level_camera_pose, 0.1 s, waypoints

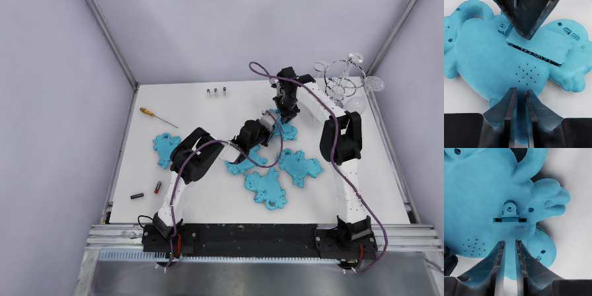R 208 878 617, -8 96 26, 96 1 28, 10. L 154 889 572, 70 29 65, 68 0 -73, 8. Camera 934, -6 87 49, 100 6 0
R552719404492596526596501528010 L538722393570529565568500427008

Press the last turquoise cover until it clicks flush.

R553729401495598518596500527009 L536729391567539563568500427009
